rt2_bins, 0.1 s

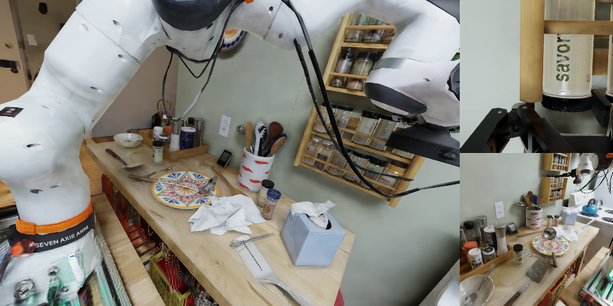R 749 -451 435, 96 10 -25, -10 99 -1, 60. Camera -8 -447 465, 69 62 -37, 71 -68 18

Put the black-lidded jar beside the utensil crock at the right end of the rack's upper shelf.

0 123 129 130 128 128 129 66
